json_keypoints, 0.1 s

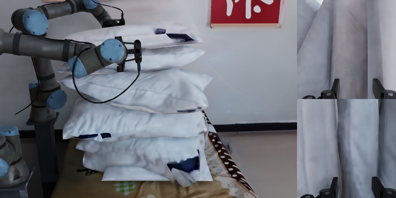R 482 -176 633, 12 95 -30, 5 -30 -95, 53. L 466 232 626, 35 -89 -31, 3 -31 95, 52. Camera 487 -1535 950, 7 93 -35, 100 -8 0
{"right": {"points": [467.5, -289.3, 668.4, 480.5, -164.6, 667.2, 483.8, -186.8, 598.0]}, "left": {"points": [424.1, 337.9, 662.7, 467.0, 220.1, 660.3, 464.6, 242.9, 591.6]}}

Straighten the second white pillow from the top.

{"right": {"points": [464.7, -287.4, 657.2, 480.3, -163.0, 656.7, 483.1, -184.8, 587.6]}, "left": {"points": [404.3, 336.2, 656.0, 452.4, 220.4, 654.4, 450.1, 243.3, 585.4]}}
